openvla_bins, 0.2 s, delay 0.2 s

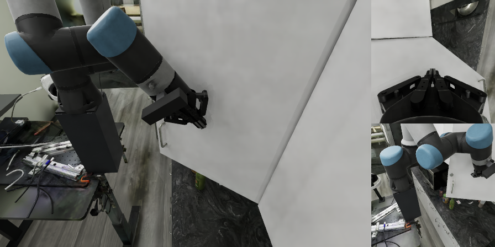R 37 -4 490, 57 53 63, -82 42 39, 1. Camera 1037, 0 -77 -64

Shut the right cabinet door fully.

133 123 133 128 128 128 0
